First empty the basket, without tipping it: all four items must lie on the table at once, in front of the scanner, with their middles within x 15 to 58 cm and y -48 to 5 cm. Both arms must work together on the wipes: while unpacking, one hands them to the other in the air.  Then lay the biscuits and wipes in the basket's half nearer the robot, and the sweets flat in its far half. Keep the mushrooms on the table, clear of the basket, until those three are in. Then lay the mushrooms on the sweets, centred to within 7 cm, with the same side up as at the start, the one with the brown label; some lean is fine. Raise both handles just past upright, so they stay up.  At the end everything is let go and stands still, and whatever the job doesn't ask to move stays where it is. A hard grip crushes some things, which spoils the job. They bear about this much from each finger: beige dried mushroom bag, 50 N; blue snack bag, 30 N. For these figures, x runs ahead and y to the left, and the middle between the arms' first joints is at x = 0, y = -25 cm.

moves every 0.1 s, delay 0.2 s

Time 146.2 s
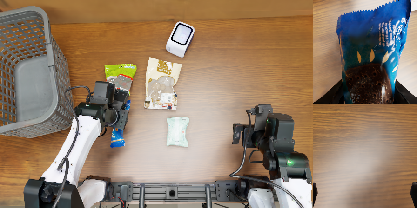C571 R573692294499583556600501500099 L460703306514597521596492473045

L469438524504497508500
L466438518504497510500
L463437515504497510500
L460437511505496510500
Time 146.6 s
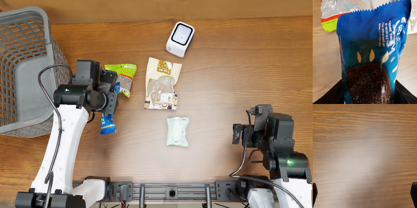C571 R573692294499583556600501500099 L454679314511595528597496478045

L458437509506496511500
L453441510507497511500
L449443513508497511500
L441455520508498510500
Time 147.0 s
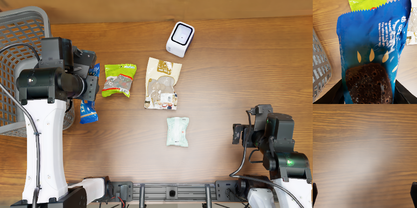C571 R573692294499583556600501500099 L443653317503593538599504484045

L435466526508499510500
L428489526503502508500
L426507524498505505500
L431532521494505500500
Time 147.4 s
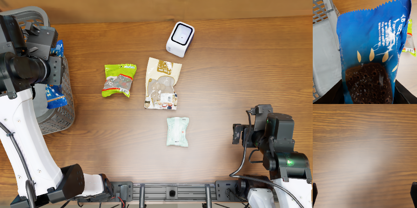C571 R573692294499583556600501500099 L423634323490585552599515493045

L437548521492505497500
L451565520490503493500
L460578518489501489500
L474591512486498486500
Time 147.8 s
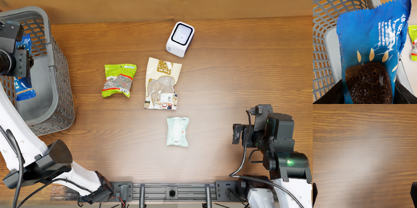C571 R573692294499583556600501500099 L399640330488586550598517495045

L482598506485496484500
L493601498484494484500
L499601492484492483500
L505599484484491484500
